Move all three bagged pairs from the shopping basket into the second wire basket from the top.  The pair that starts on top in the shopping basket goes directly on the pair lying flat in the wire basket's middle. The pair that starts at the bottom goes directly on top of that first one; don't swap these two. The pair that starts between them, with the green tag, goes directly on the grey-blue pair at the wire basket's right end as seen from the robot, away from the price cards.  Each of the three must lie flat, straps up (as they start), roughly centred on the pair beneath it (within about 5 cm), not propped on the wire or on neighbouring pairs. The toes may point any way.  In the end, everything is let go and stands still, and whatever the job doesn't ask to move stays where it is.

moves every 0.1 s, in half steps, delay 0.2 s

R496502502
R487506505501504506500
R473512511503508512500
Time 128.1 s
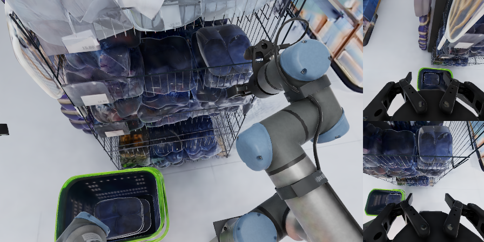C559 R550645363492588546598499520088 L368642324488588547597501524088

R458518515504512521500
R444522518503516525500
R433528519503518530500
R421532519502520536500
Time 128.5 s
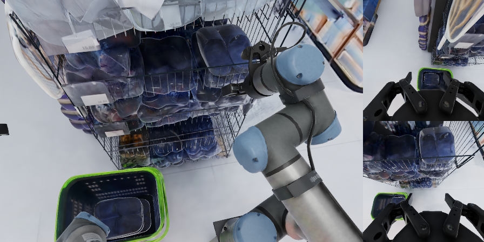C559 R544647365486586549599507514088 L368642324488588547597501524088

R416534517500522540500
R408536510497522544500
R407536504495522548500
R404538495494522552500
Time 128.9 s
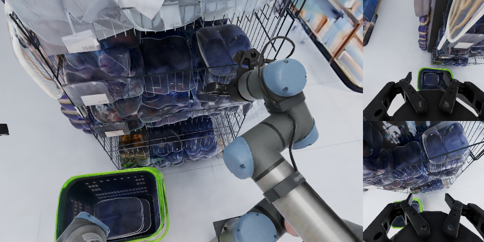C559 R530652368473581552595531501088 L368642324488588547597501524088

R407536488490522553500
R408534480486520553500
R415532472482518554500
R419530465480516554500
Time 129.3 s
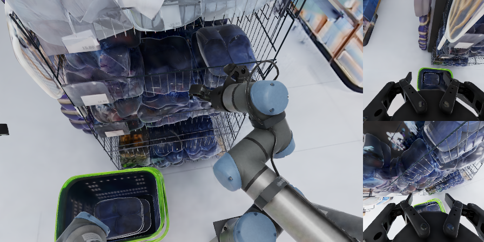C559 R513658367455571554579560487088 L368642324488588547597501524088

R428528458478514552500
R435524452476510550500
R443522449475508545500
R453520448475506543500
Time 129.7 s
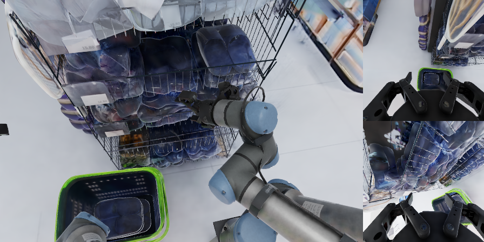C559 R499663360438559551553580471088 L368642324488588547597501524088

R461516449476506538500
R471514452478504534500
R477510455479502528500
R484506462483500522500
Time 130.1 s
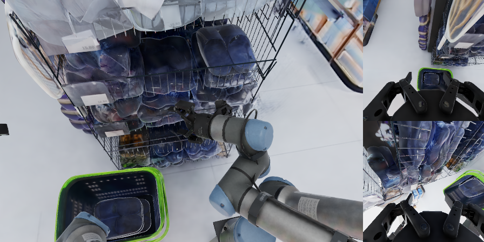C559 R490667351425548545528585456088 L368642324488588547597501524088

R489506473486498517500
R494502483493500509500
R499504494
hold
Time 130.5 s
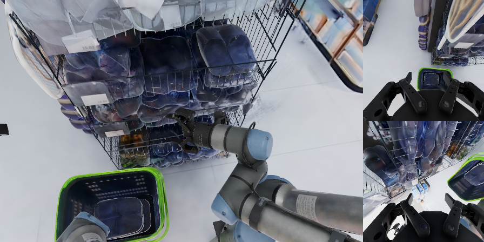C559 R487668345419542541517583447088 L368642324488588547597501524088

hold
hold
hold
L500510502
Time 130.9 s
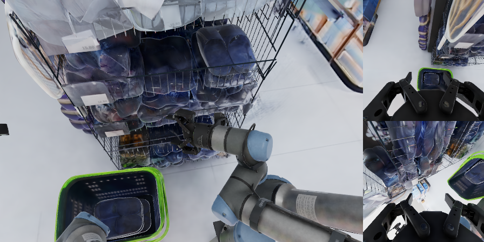C559 R487668344419542541516583447088 L368642324488588547597501524088

L497536510496496496500
L494574521495490493500
L497614530491486489500
L506648533489482489500
L521674531487478487500
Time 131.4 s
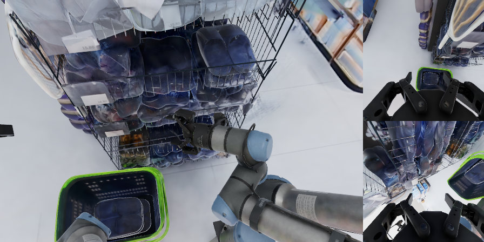C559 R487668344419542541516583447088 L367651327489589544596499527088

L538694524485474488500
L555704510485474490500
L571706494485474494500
L582696473486474496500
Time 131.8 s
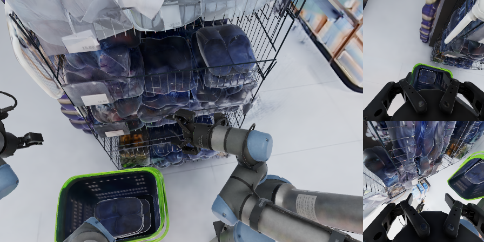C559 R487668344419542541516583447088 L372683332490593535591494541088

L586680455488474499500
L583658439490474499500
L576632432492478501500
L564602433494482501500
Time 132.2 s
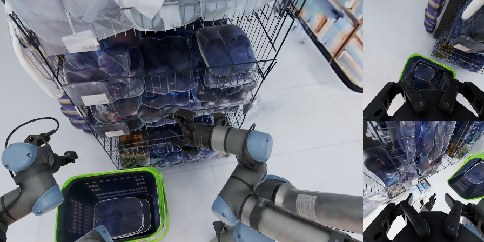C559 R487668344419542541516583447088 L386719326487596525583496556088

L547572443496486504500
L528542463498490502500
L512518483
L502504496
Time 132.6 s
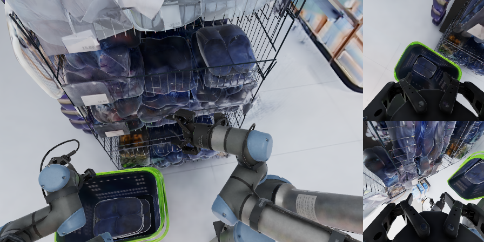C559 R487668344419542541516583447088 L397736315483597520576500565088

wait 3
L500502502
L497508506498496500500
L495518511498490498500
L492528519498482498500
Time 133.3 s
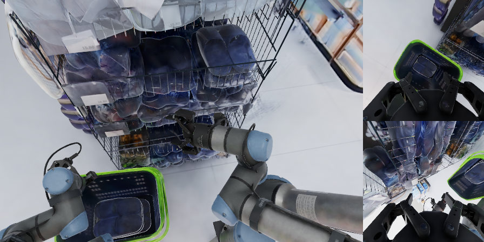C559 R487668344419542541516583447088 L398738314483597520575500566088

L489538525498476498500
L487550529498472498500
L487564529498468496500
L489576527498464498500
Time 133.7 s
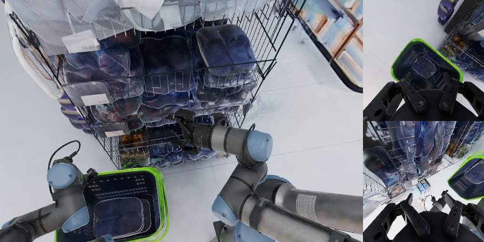C559 R487668344419542541516583447088 L397744317482597516567500575088

L491588523498460498500
L494598517498460500500
L497606510498458498500
L500612502498458500500
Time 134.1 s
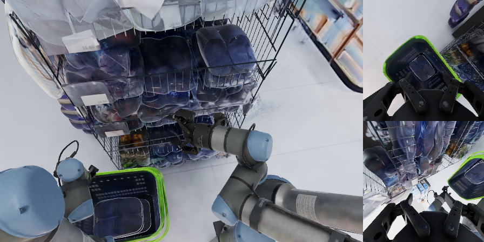C559 R487668344419542541516583447088 L395758322481598511547500588088

L503616492500458502500
L506618481500460502500
L509616471500462502500
L512610465500462502500
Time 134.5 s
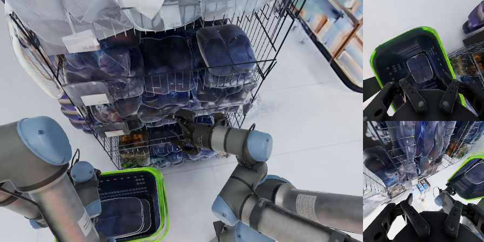C559 R487668344419542541516583447088 L395779322478598505522500597088

L513602459500466504500
L513590457500470504500
L513576457500474504500
L510560461500478504500
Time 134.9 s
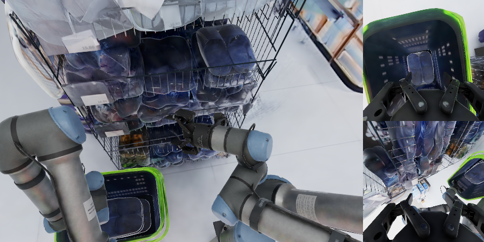C559 R487668344419542541516583447088 L397799315476597499499500600088

L508544469500484504500
L504528480500492502500
L503512494
hold
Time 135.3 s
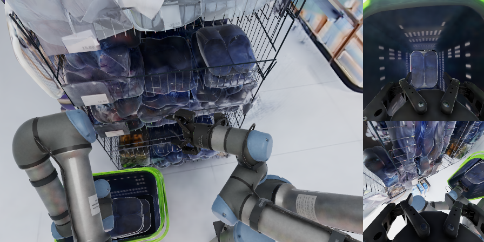C559 R487668344419542541516583447088 L399809308474597496486501599088

hold
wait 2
L497520510
L495570528
L493636545
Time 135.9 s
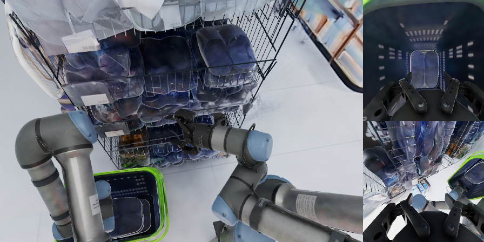C559 R487668344419542541516583447088 L399811308474597496486500599088

L494684550
L498700540
L504680523
L505624509
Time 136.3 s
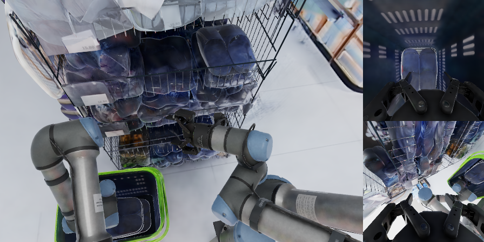C559 R487668344419542541516583447088 L397835316474597496486500599088

L502556500
L500514498
hold
hold
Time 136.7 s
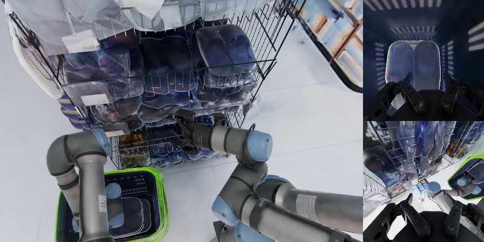C559 R487668344419542541516583447088 L398856319474597496486500599088

hold
L500528498
L504580498
L504598498
L504564496
L500518498
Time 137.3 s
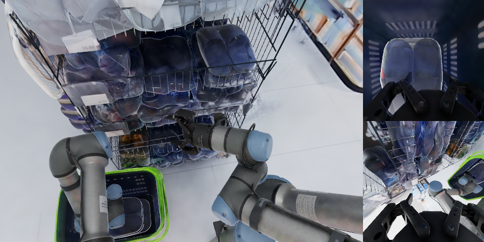C559 R487668344419542541516583447088 L398864319474597496486500599088

hold
hold
hold
R500498500464518518500 L500498498500498500460
R500498500429536536500 L500498498500498500460
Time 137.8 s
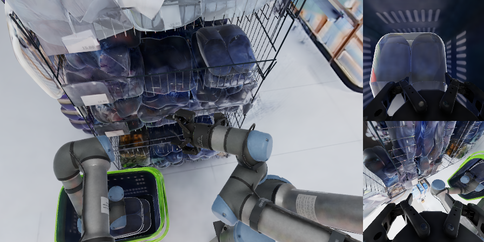C559 R487668344419542541516583447088 L398869319474597496486500599088

R498500500404550550500 L500498498500498500460
R498500500406550550500 L500498502500500500460
R500500500404548550500 L500496502500500500460
R500498500404548550500 L500496502500500500460
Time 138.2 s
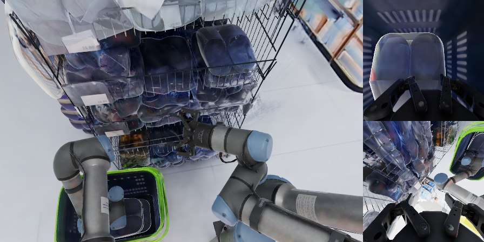C559 R487668344419542541484552416088 L398869318474597496485500599061

R500498500440530530500 L500496500500500500460
R498498500477512511500
R500496498
R500496498
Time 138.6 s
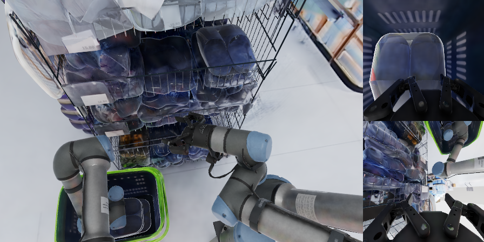C559 R487668344419542541455500411088 L398868319474597496485501599061

hold
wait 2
L502450502
L502402502502496500490
L504366504
